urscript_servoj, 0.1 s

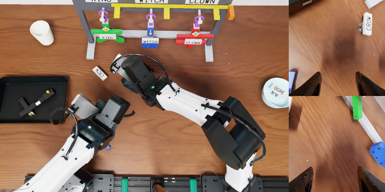R joints 47 114 74 -4 15 -20, 398 93 95, 66 32 -68, 70 -58 41, 51. L joints -34 62 35 -40 -31 -85, 241 198 113, 58 25 -78, 74 -57 37, 43. Camera 10 43 892, 34 1 -94, 1 -100 0
servoj([0.8181, 1.9895, 1.2897, -0.0762, 0.2590, -0.3515]) # right
rq_move(111) # right
servoj([-0.5913, 1.0795, 0.6081, -0.6905, -0.5361, -1.4889]) # left
rq_move(135) # left

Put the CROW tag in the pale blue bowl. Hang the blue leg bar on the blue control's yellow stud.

servoj([0.8510, 2.0909, 1.4475, -0.1692, 0.1819, -0.1662]) # right
rq_move(107) # right
servoj([-0.6343, 1.0604, 0.6207, -0.7783, -0.5212, -1.4659]) # left
